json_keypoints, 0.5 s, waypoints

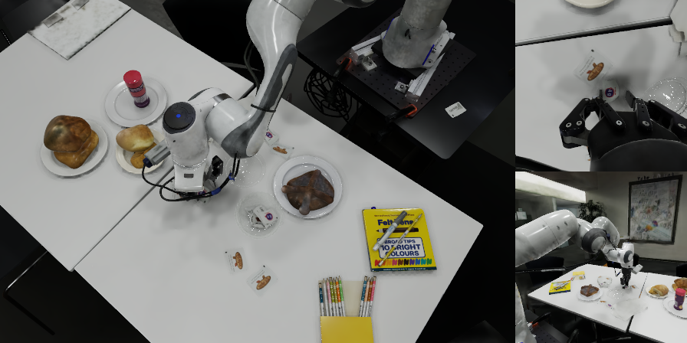R 738 -100 15, -2 3 -100, -100 3 2, 57. Camera 960 333 1037, -32 -33 -89, -72 70 0
{"arm": {"points": [740.1, -104.3, 134.9, 776.1, -101.5, 14.2, 699.3, -99.1, 15.8]}}

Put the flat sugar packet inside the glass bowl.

{"arm": {"points": [742.8, -102.8, 125.8, 780.5, -103.4, 5.6, 703.6, -101.5, 6.1]}}
